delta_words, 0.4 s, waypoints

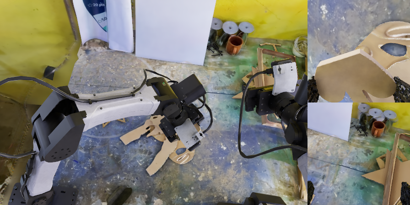R 292 579 364, -13 54 83, 98 -3 17, 93. L 107 748 305, 39 92 -5, -81 32 -50, 78. Camera 834, 0 88 48, 100 0 0

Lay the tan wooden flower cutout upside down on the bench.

R left 50 up 10 away 30 tipaway 14 ccw 17 tipright 4 open 1 L up 100 away 10 ccw 3 tipright 24 close 41
